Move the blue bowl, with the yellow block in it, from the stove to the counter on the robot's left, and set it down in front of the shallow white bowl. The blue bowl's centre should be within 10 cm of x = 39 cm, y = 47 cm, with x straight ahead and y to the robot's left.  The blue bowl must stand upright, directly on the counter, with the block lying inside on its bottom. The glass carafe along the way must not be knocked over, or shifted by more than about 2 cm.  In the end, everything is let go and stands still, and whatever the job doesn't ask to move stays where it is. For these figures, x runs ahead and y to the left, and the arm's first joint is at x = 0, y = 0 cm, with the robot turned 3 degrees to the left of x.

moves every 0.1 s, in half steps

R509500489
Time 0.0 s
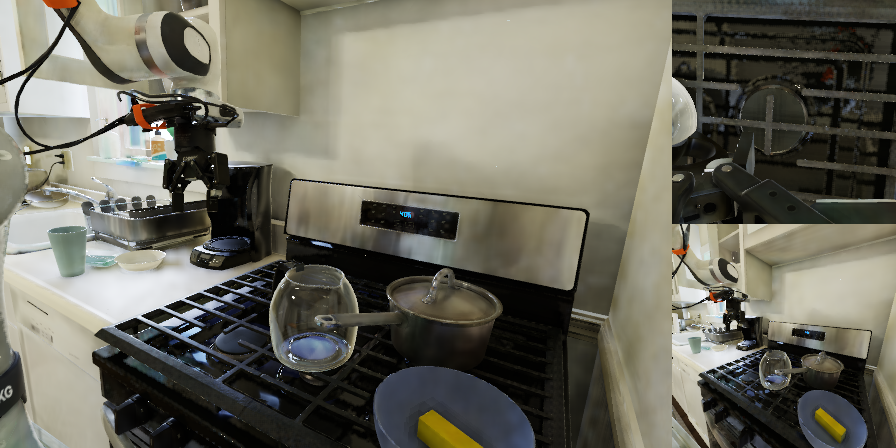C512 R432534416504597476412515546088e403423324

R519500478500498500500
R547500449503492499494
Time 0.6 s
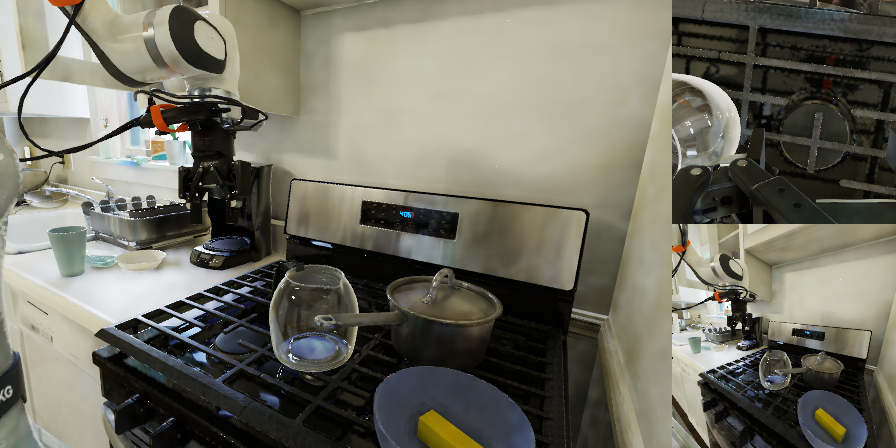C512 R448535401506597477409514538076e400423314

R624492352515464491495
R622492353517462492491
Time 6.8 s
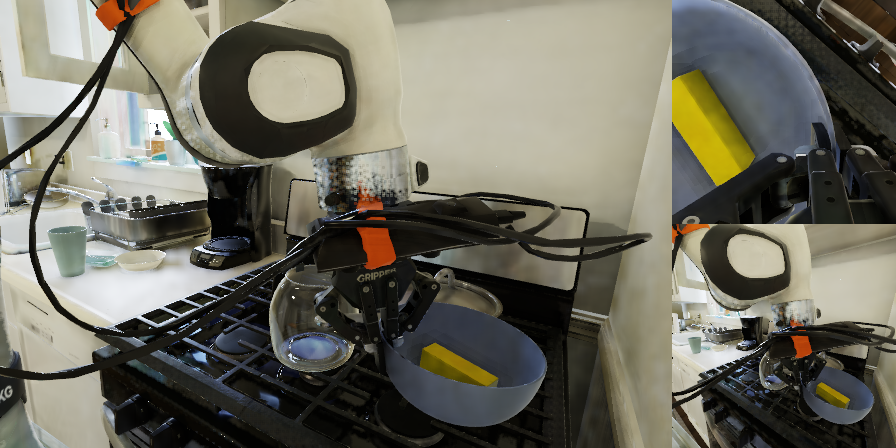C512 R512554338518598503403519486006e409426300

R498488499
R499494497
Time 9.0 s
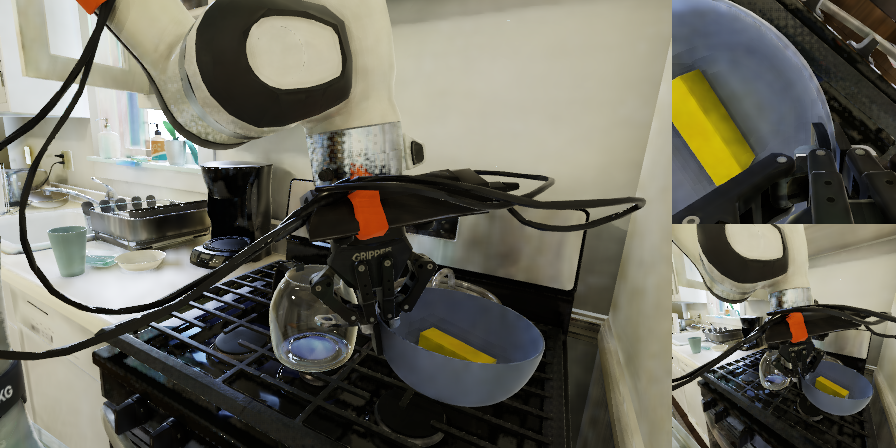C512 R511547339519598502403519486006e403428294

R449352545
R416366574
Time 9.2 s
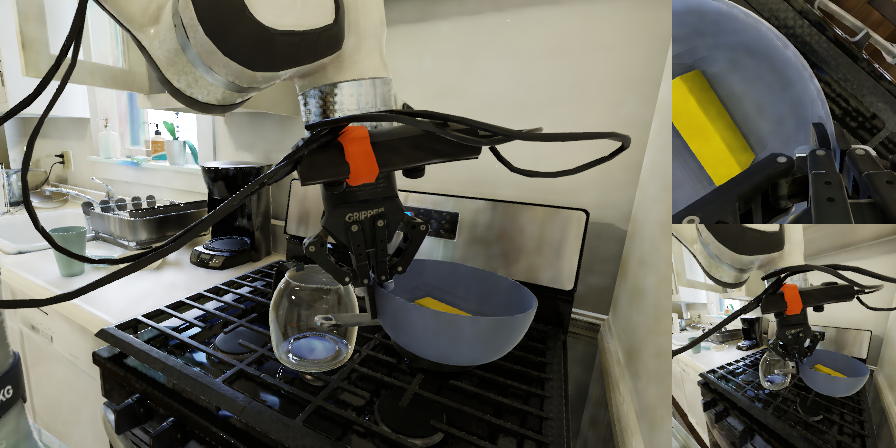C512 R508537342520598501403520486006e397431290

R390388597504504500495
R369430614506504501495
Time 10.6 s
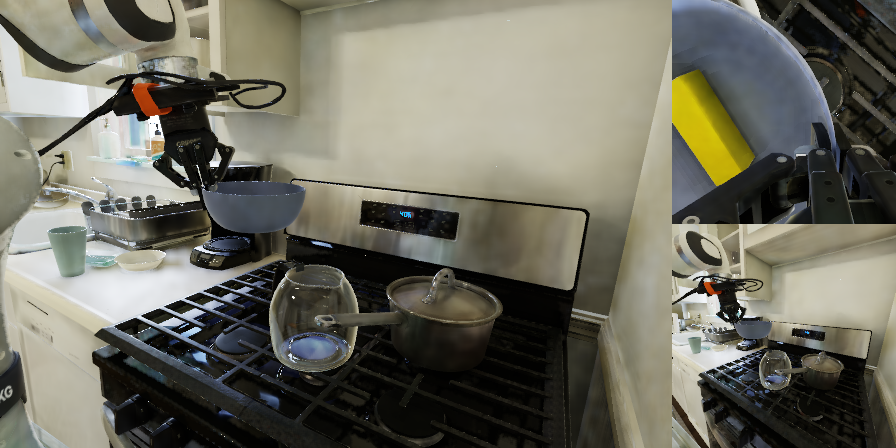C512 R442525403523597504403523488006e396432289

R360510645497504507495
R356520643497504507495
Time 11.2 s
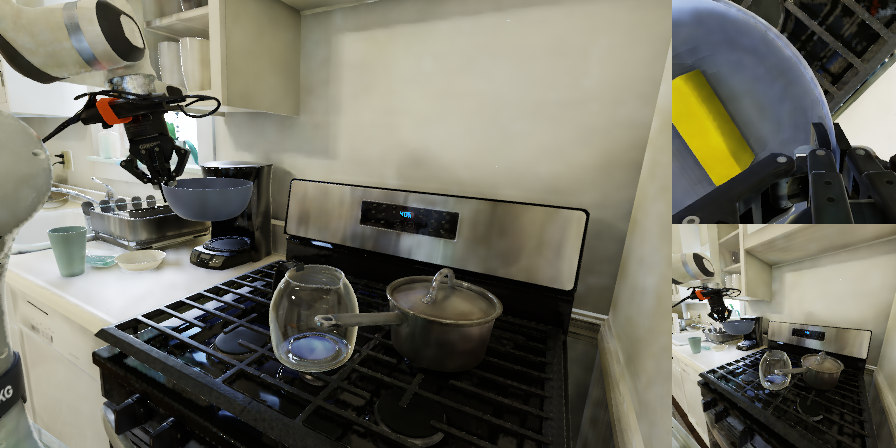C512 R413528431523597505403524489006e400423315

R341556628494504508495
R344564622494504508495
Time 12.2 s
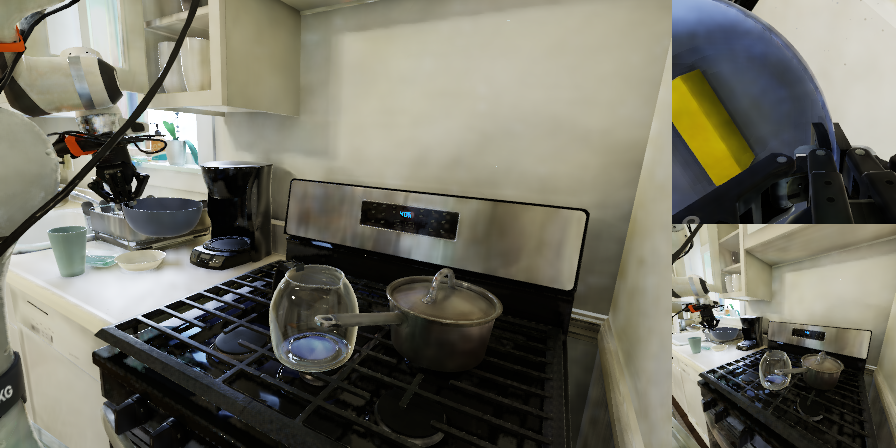C512 R378544457519598504402519490006e403428353

R483502499
R484502497
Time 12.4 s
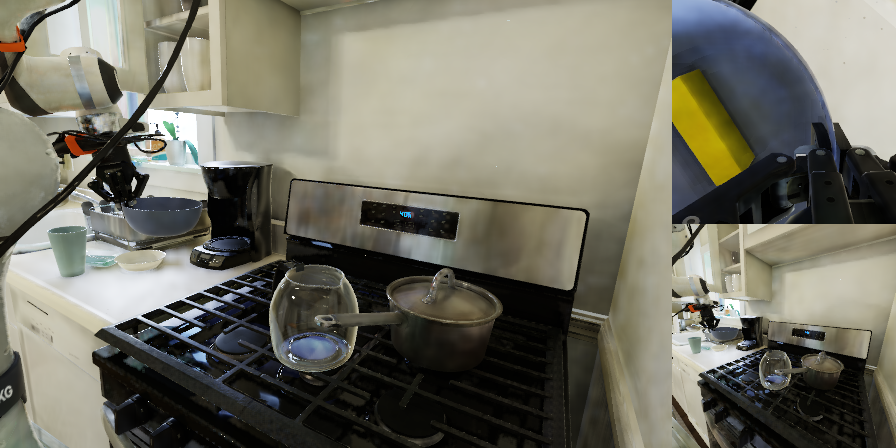C512 R378543457519598503402519490006e403428354

R486502498
R490504498
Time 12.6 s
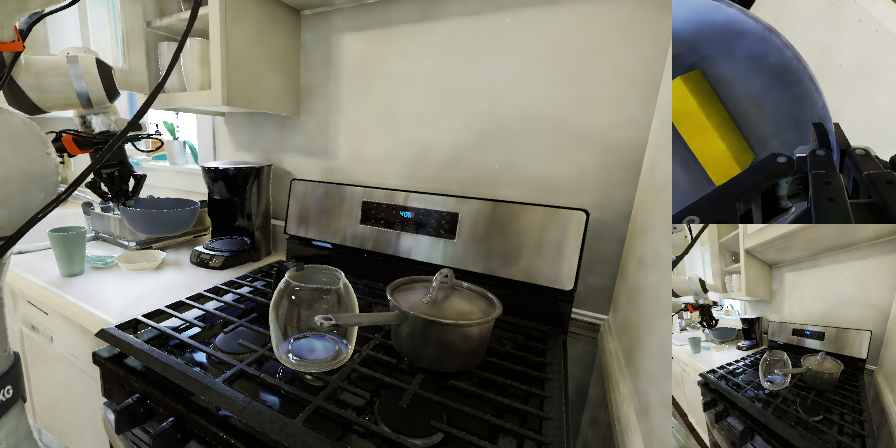C512 R377543457519598502402520490006e403428354

R496502500
hold
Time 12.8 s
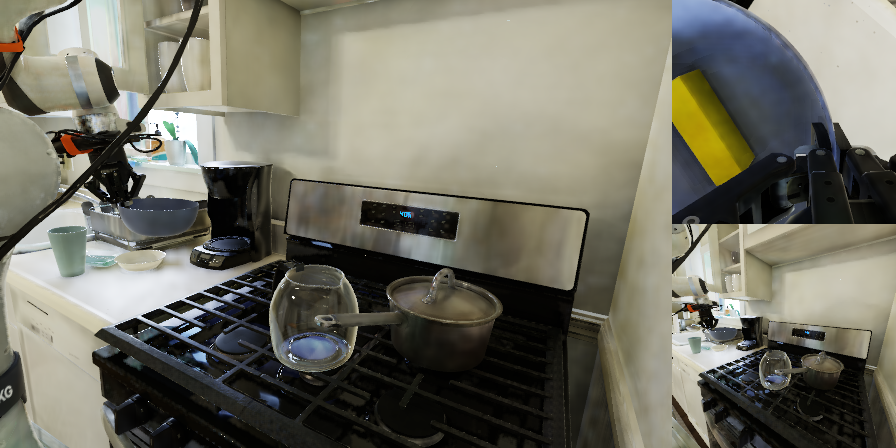C512 R376544457519598501402520490006e403428355

hold
hold
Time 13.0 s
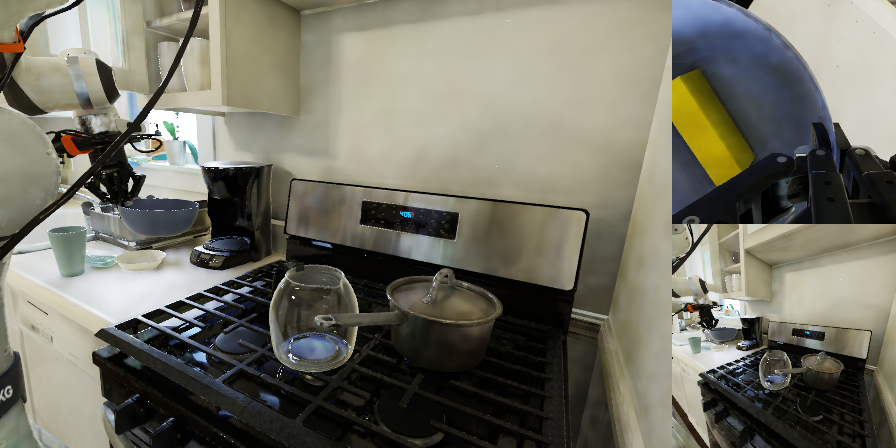C512 R376544457519598501402519490006e403429355

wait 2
R495506498
R487512499501498498495
R466532498501492498495
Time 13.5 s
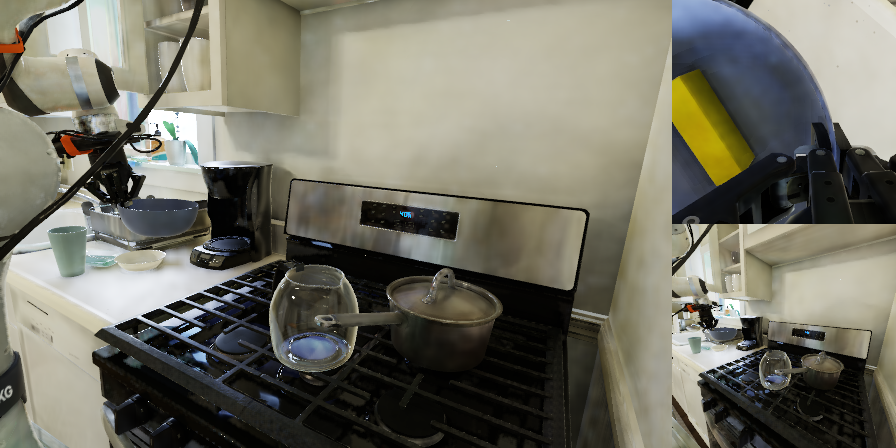C512 R375544457520598501403520490006e403429356

R446550498500486500495
R418576498501474503495
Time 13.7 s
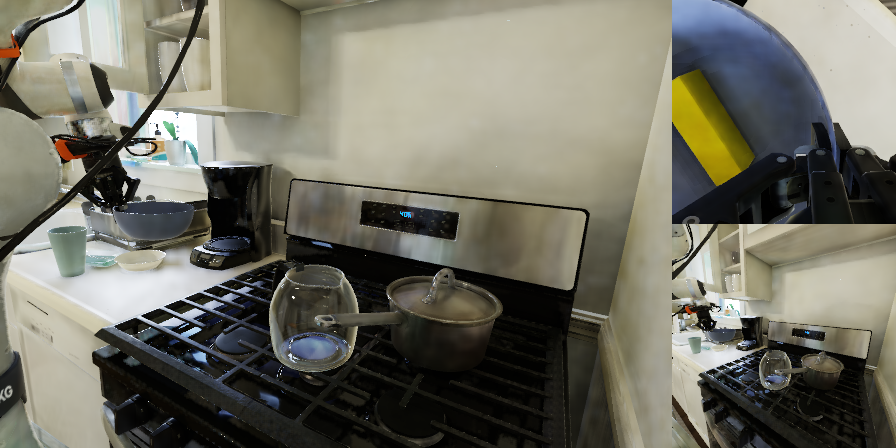C512 R372547456521598502403521486006e402430357

R398596502503464503495
R385612503503456503495
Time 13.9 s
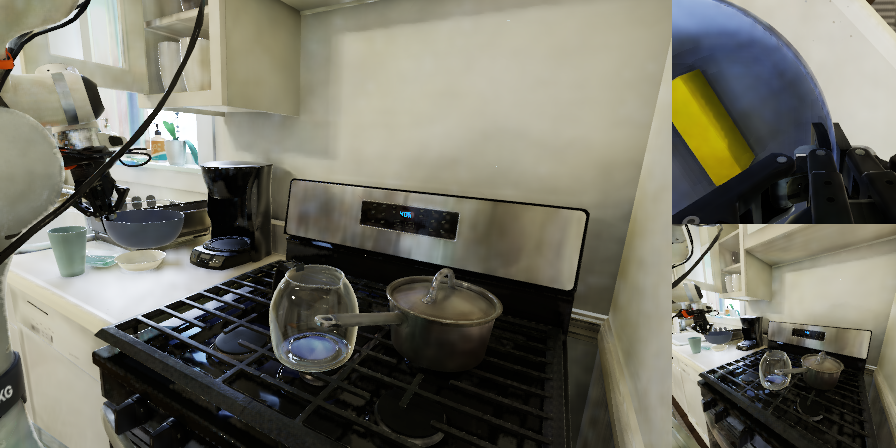C512 R365554456521598504405521477006e401432361

R379620500501452503495
R394624502500452504495
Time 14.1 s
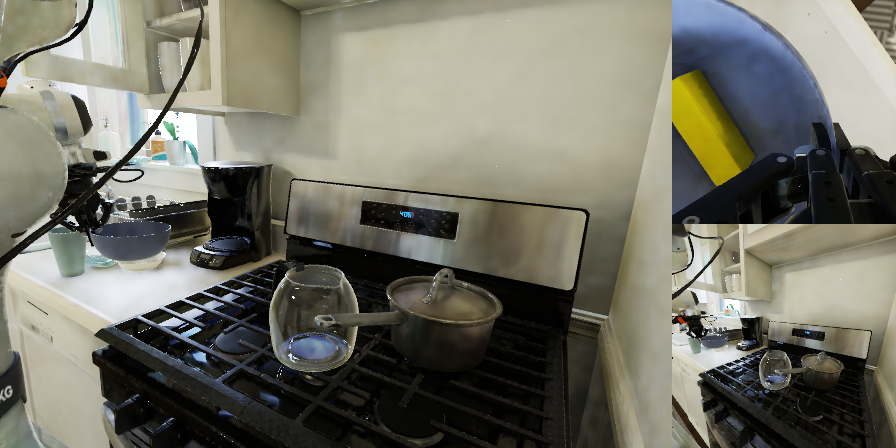C512 R356563455521598507409522465006e399435367

R410624505500456504495
R440610510500466504495
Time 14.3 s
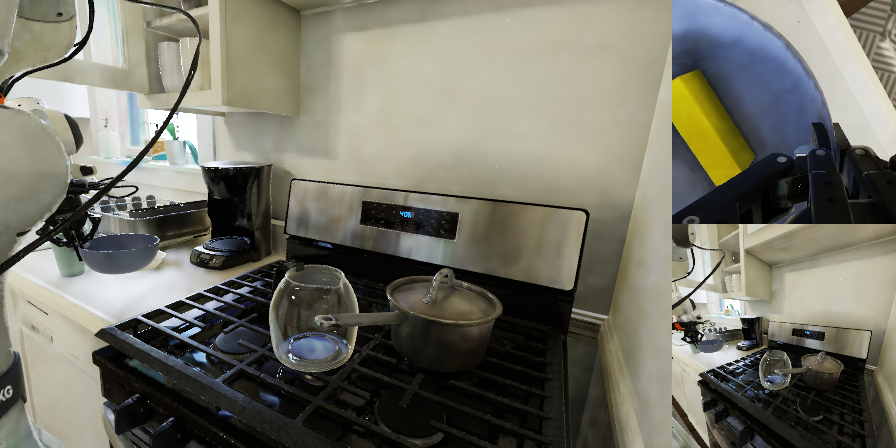C512 R349571454520598508413521455006e397439372

R466596513500474504495
R483572514500484504495
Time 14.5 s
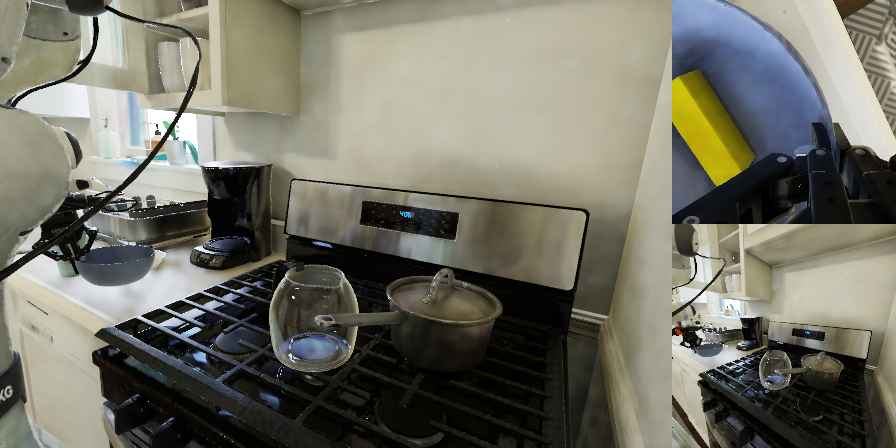C512 R347579454519598509416521450006e396443377

R492554514502490505495
R492540512503494503495
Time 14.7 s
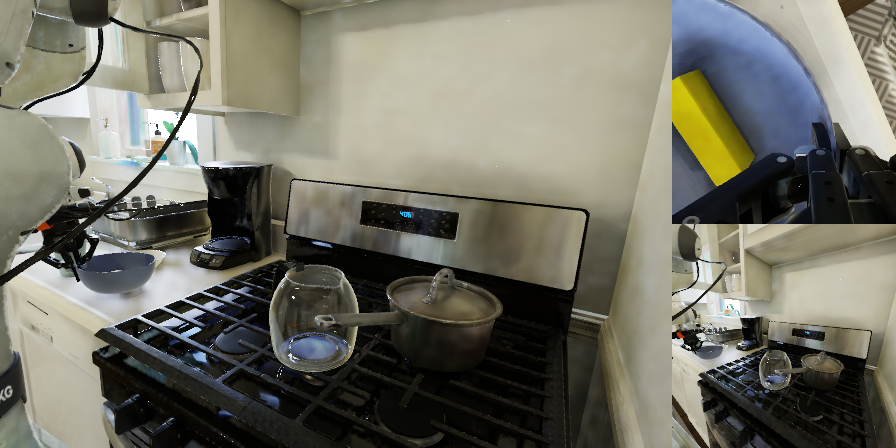C512 R347583455518598509417520448006e396445379

R491532509503496503495
R490520507
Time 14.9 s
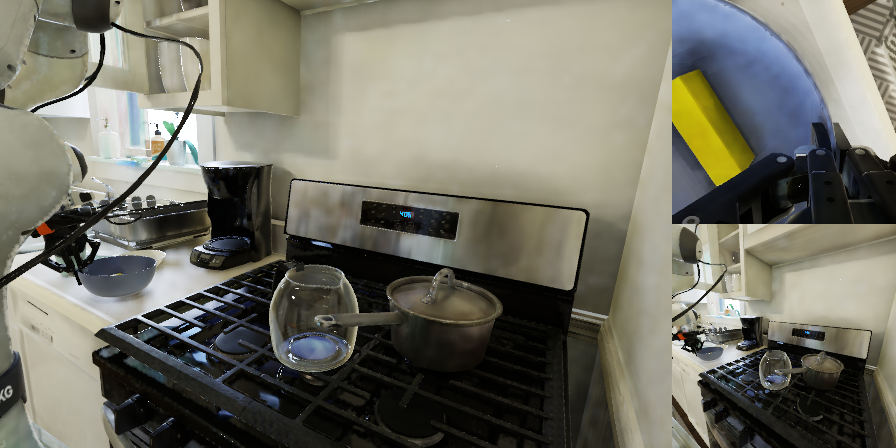C512 R347585455519598509417520448006e395446380

R491512505
R492508503
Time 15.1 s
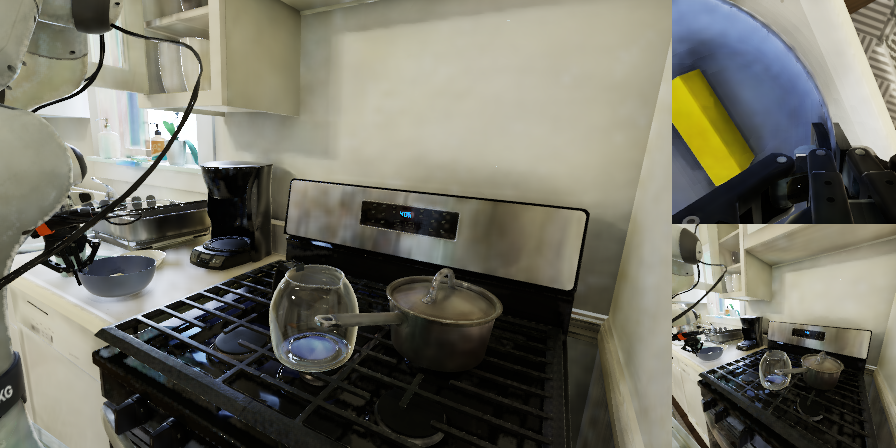C512 R347585456519598509417521448006e395446381

R492508503
R492508503
R493508501
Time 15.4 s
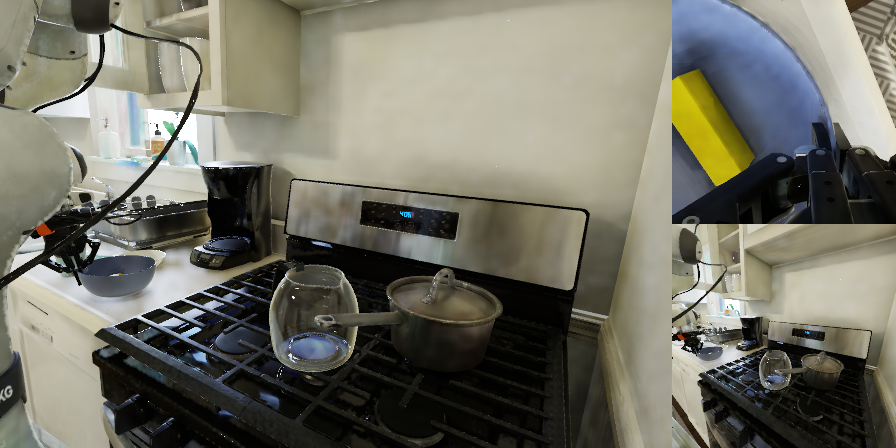C512 R347585456518598510417521448006e395446381

R495508502
R496508500
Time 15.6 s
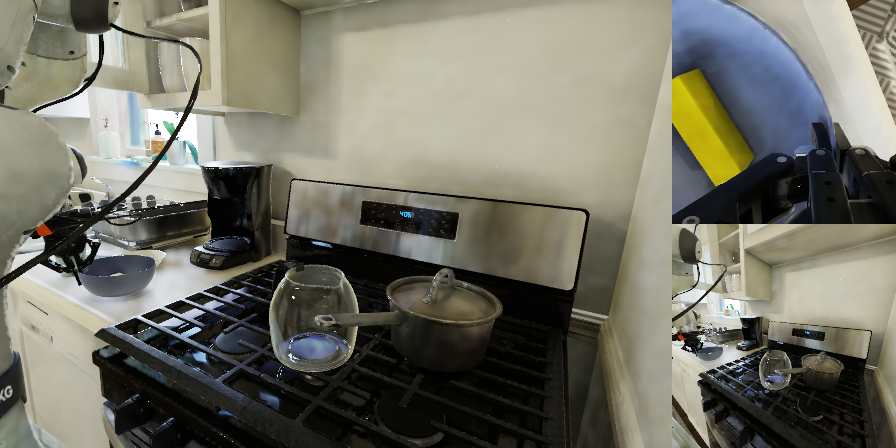C512 R347585456518598510417521448006e395446381

R496508498
R497508497
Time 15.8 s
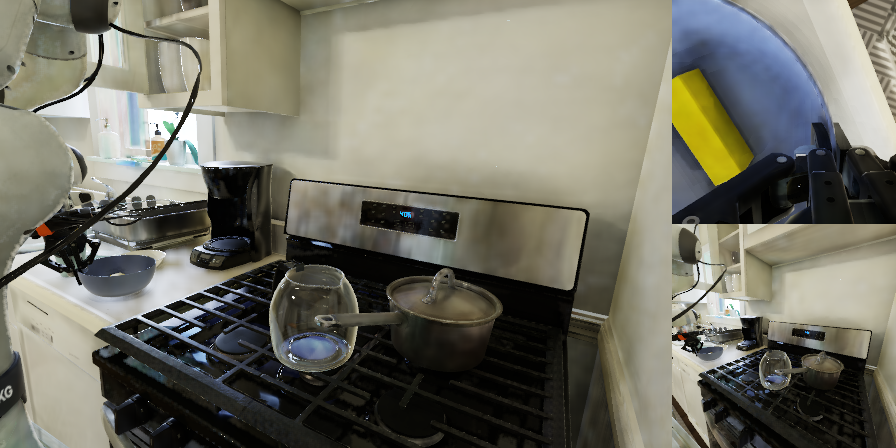C512 R347585457518598510417521448006e395446381

R497508497
R498508495499498502525
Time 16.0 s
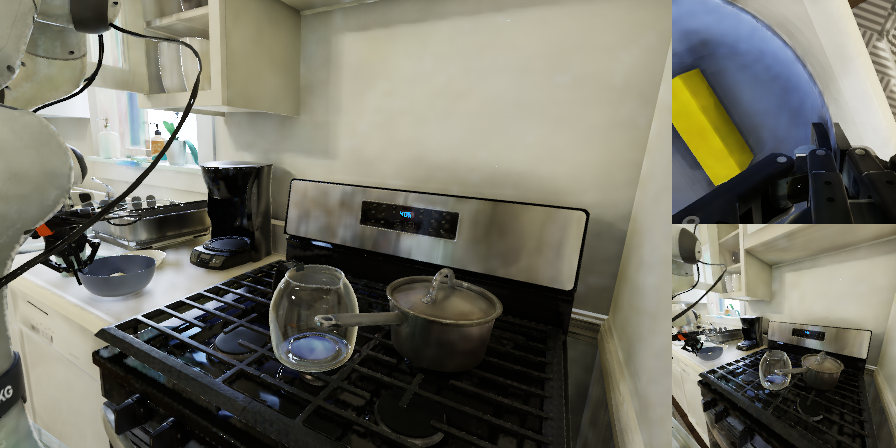C512 R346585457518598511417521448007e395447381

R498508495499498502525
R498506495499498502523
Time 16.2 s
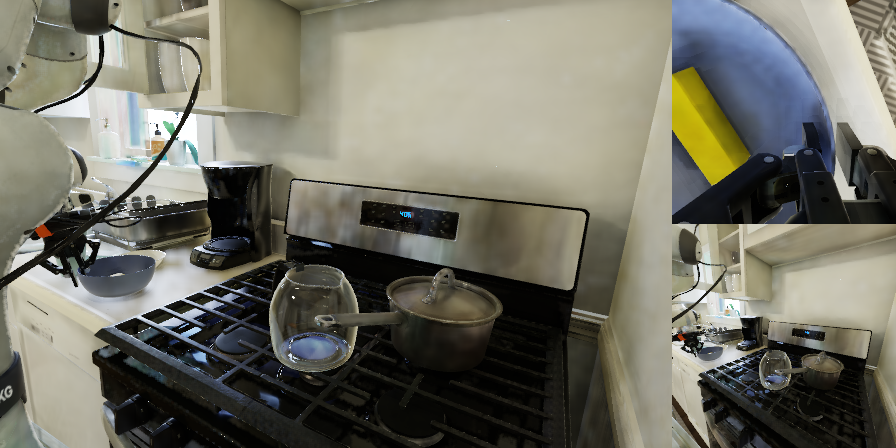C512 R346586457517598511417520448022e395447381

R504502495500498500513
R505496498
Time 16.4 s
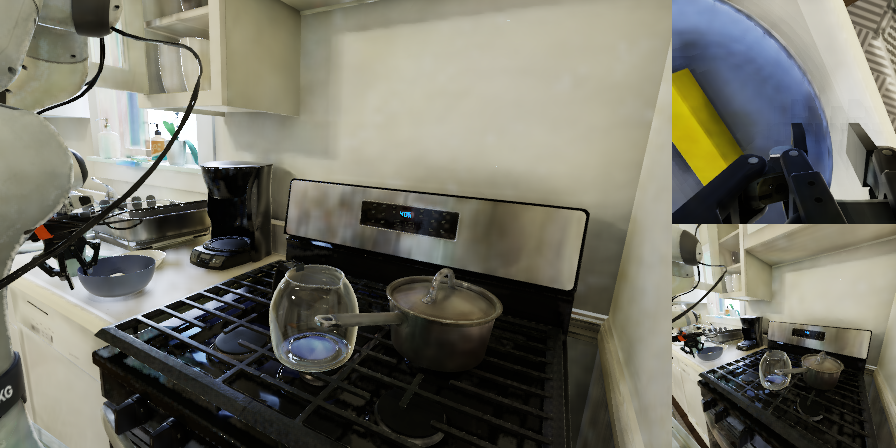C512 R346587456516598510417519447031e395447381

R505494498
R504492495
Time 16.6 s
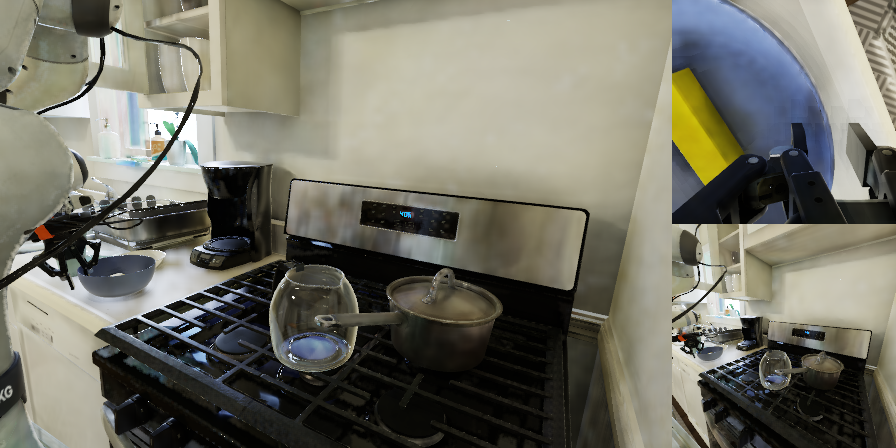C512 R346587456516598511417520447031e395447381

R504494495
R504492495
R503492497
R503492497
R503494497
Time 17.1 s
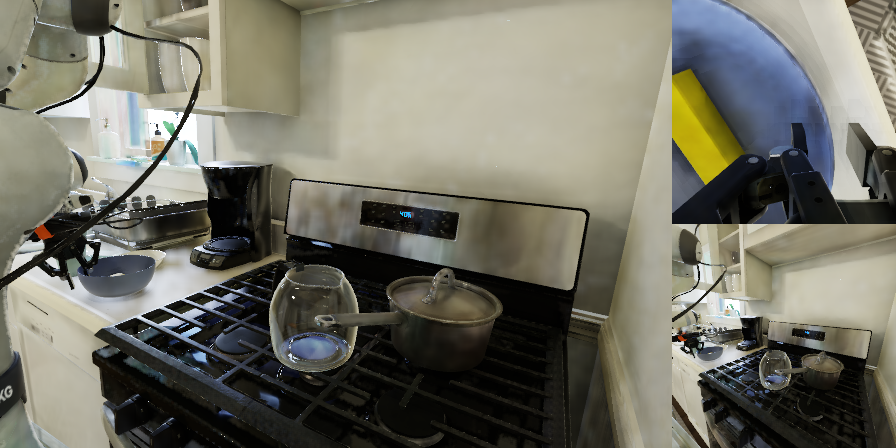C512 R346587456517598511417520447031e395447381

R500482496500500500504
R497472497
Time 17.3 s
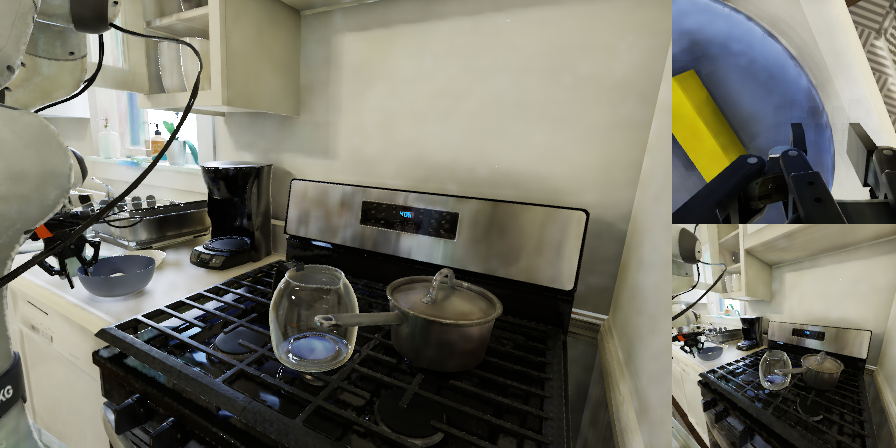C512 R346586456517598511417520447033e395446380

R491438491498500499518
R486408483497500501515
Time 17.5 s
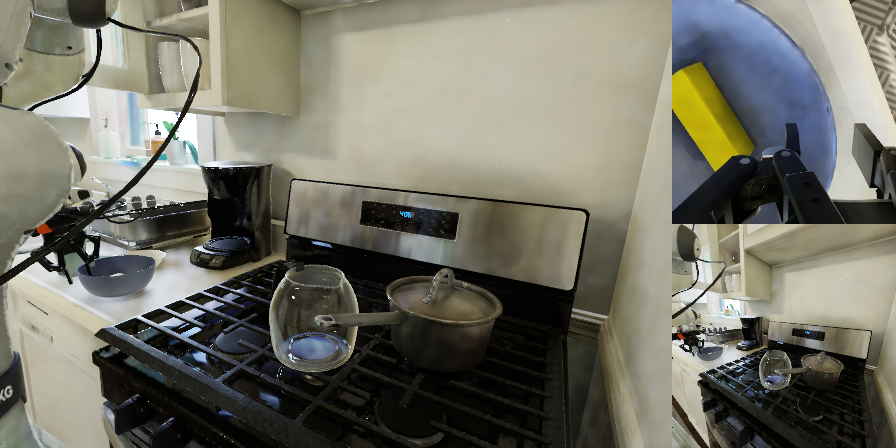C512 R345582457517598513418521447043e395444378

R496392456496502500514
R510386434494502499505
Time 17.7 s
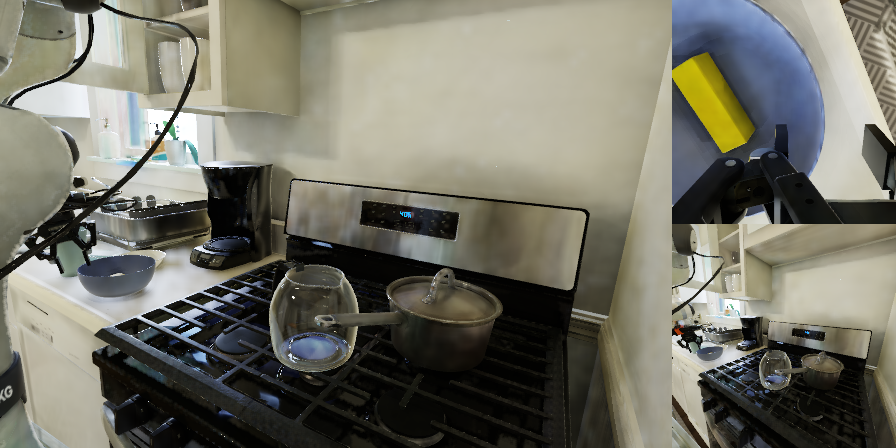C512 R344574455516598513418521447051e395440374

R521412430494502499500
R527438435494502499500
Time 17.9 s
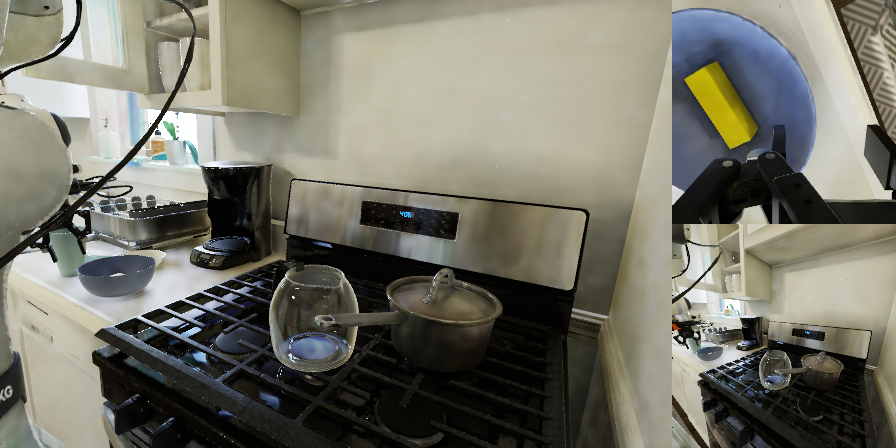C512 R345567451517598513418521447052e396436367

R521468453494502499500
R515488467494502499500
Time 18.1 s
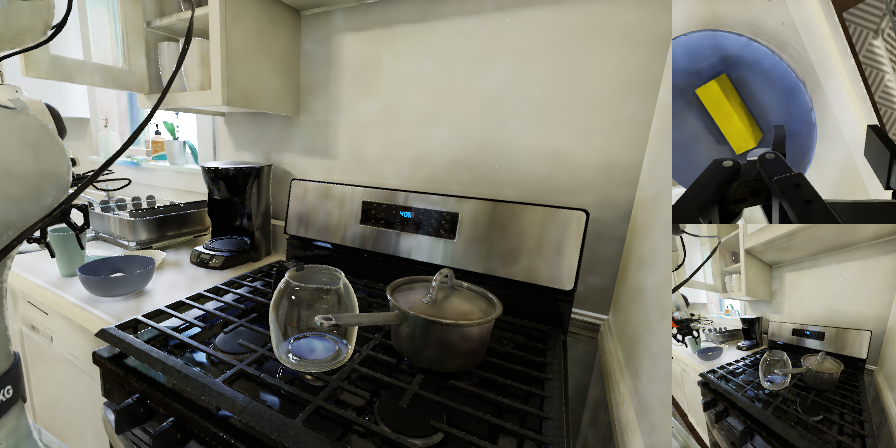C512 R347564448517598514418522447052e396433363

R506498481493502501500
R499502487492502503500
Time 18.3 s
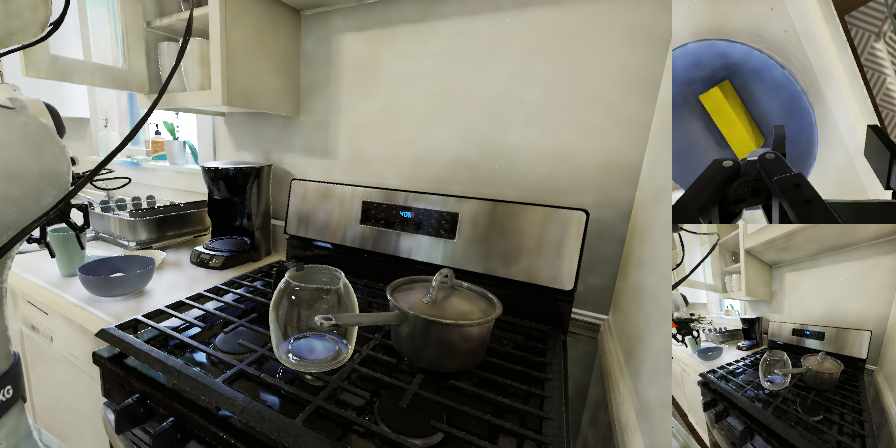C512 R348564447518597514418522447052e397433362

R498502490492502503500
R495500491492502503500
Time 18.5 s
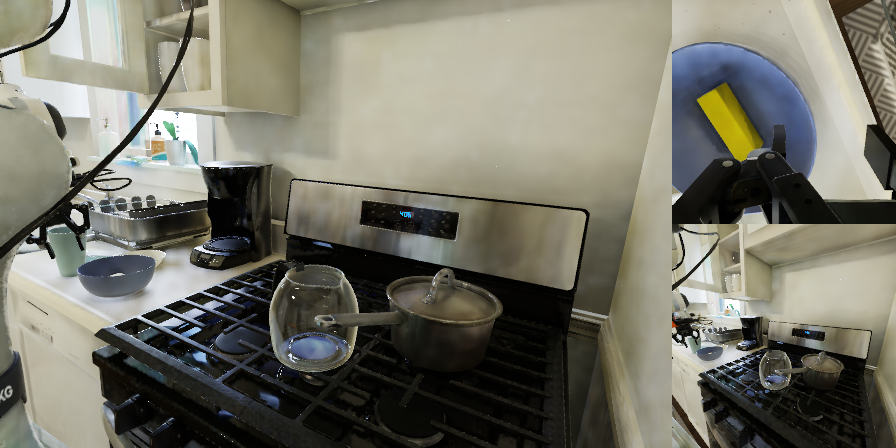C512 R348564447517598512418521448052e397433362

R496500494
R496500498
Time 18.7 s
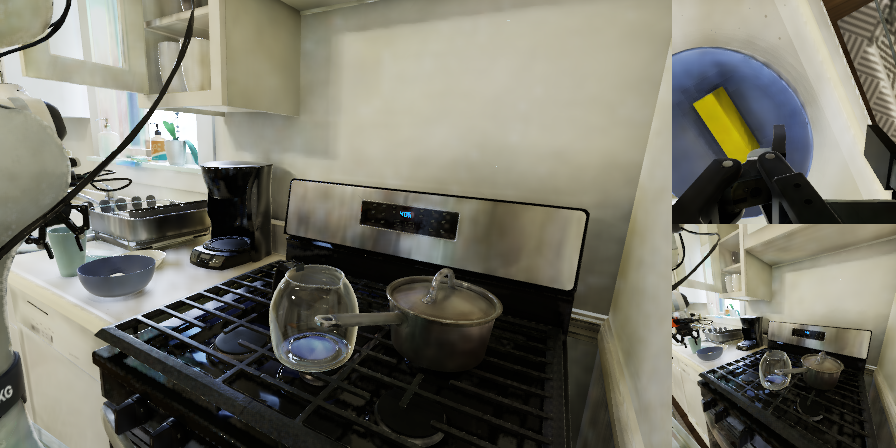C512 R348564446517598511417520447052e397433362

hold
R496500505
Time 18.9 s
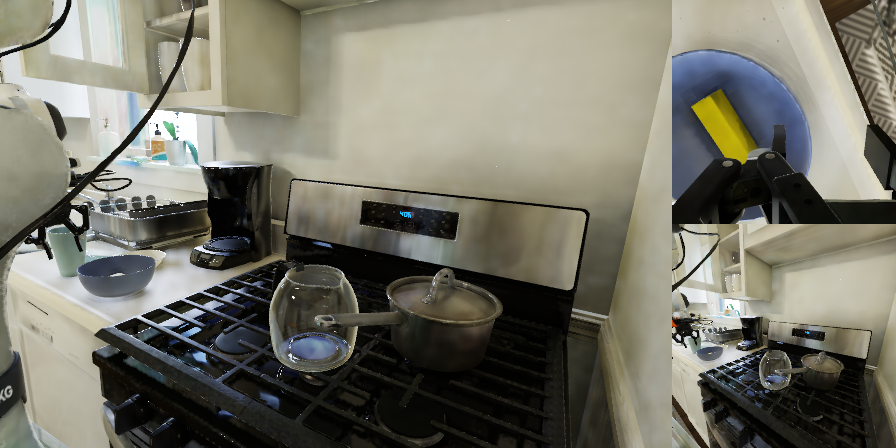C512 R348564446517598510417520447052e397433362

R496500505
R496500505
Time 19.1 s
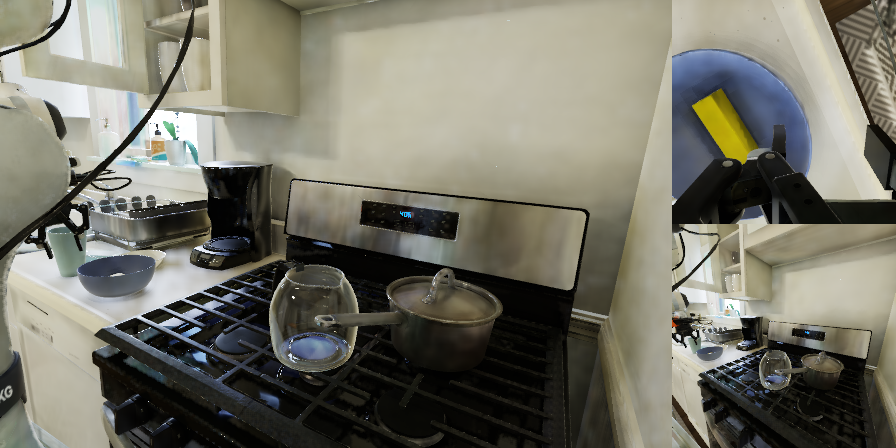C512 R347564446517598510417520447052e397433362

R498502505
R498502504
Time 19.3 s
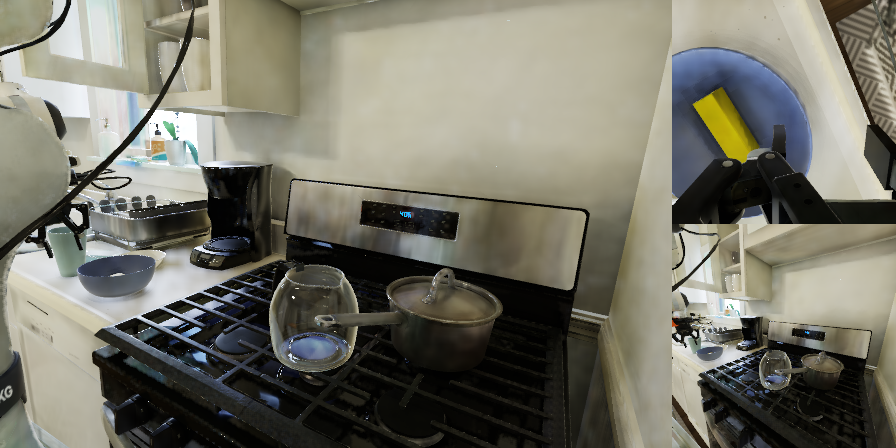C512 R347564446517598510417520448052e397433362

R498504504
R497504501
R497506501
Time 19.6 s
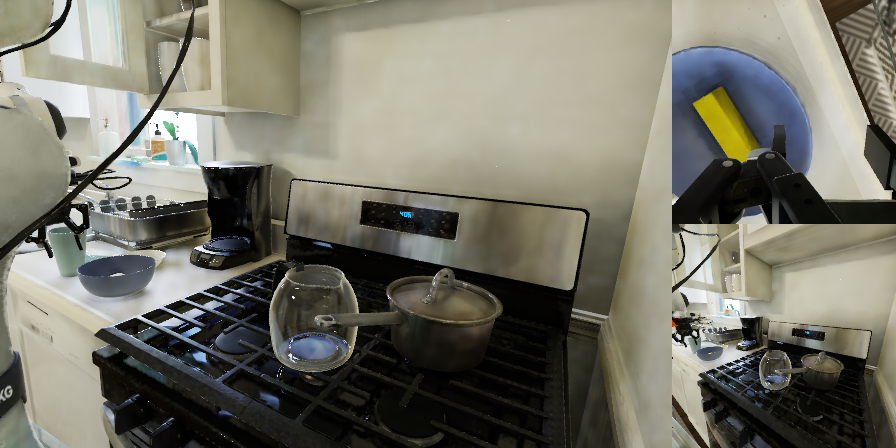C512 R347564446517598510417520447052e397433362

R499504502
hold
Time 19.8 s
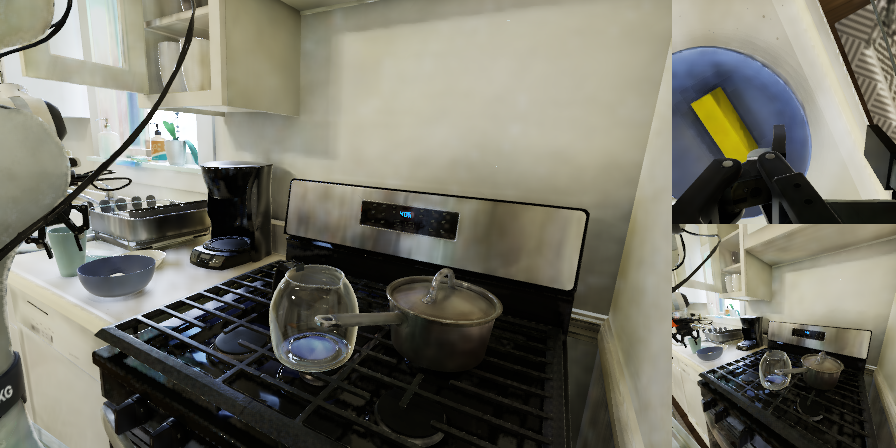C512 R347564446517598510417519447052e397433363

hold
hold
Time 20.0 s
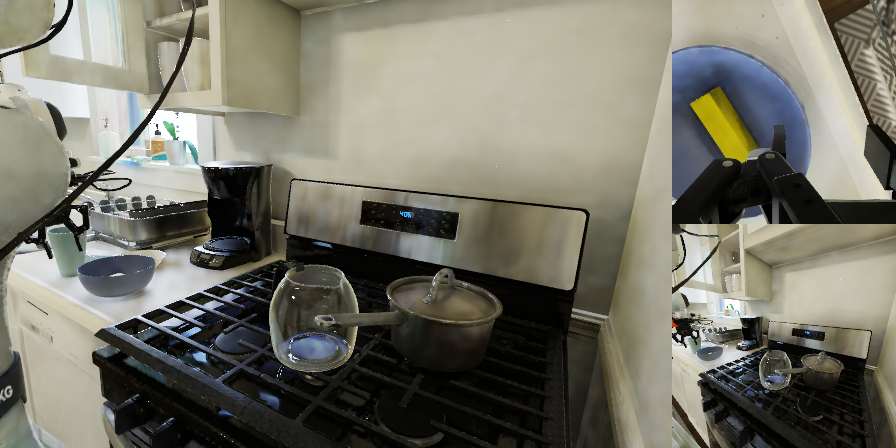C512 R347564446517598510417519447052e397433363

hold
hold
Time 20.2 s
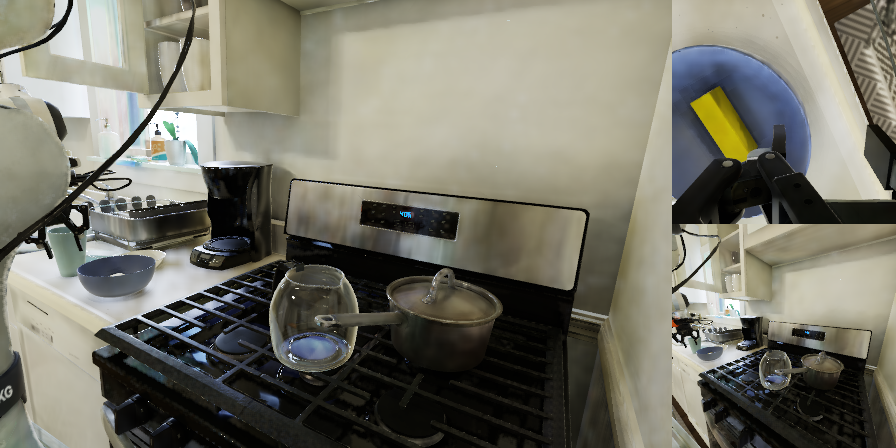C512 R347564446517598510417519447052e397433363

hold
hold
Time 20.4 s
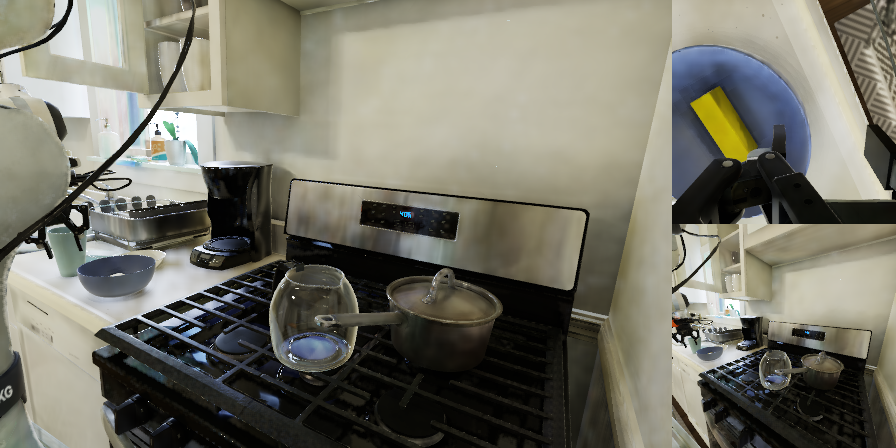C512 R347564446517598510417519447052e397433363

hold
hold
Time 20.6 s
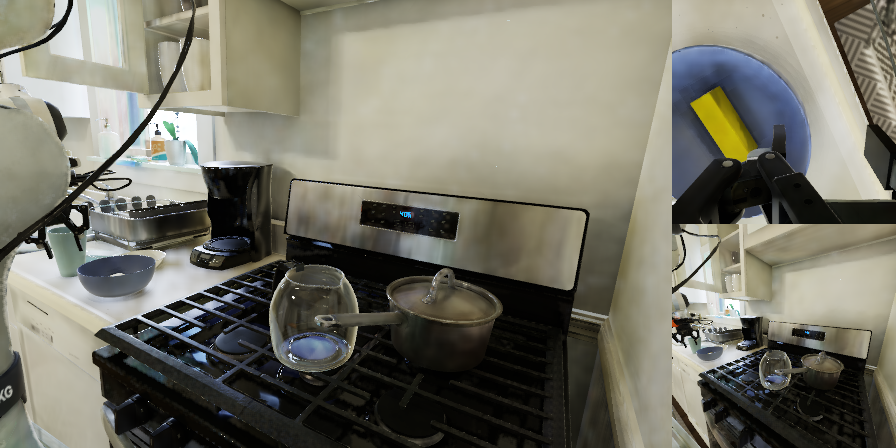C512 R347564446517598510417519447052e397433363

hold
hold
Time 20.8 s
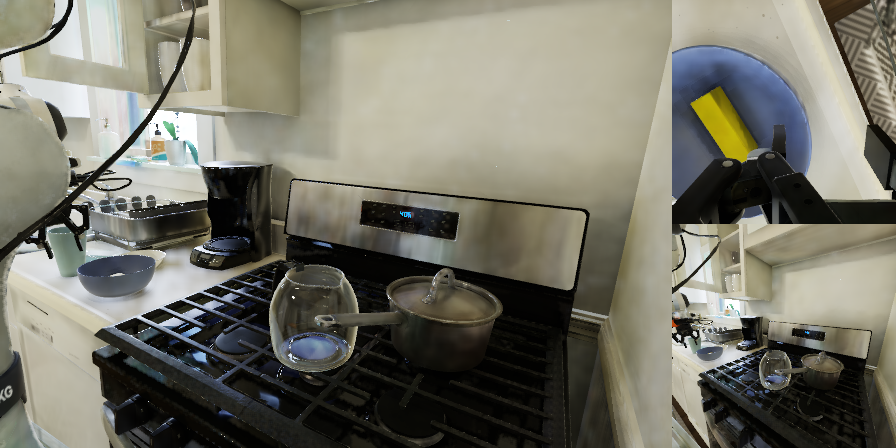C512 R347564446517598510417519448052e397433363

hold
hold
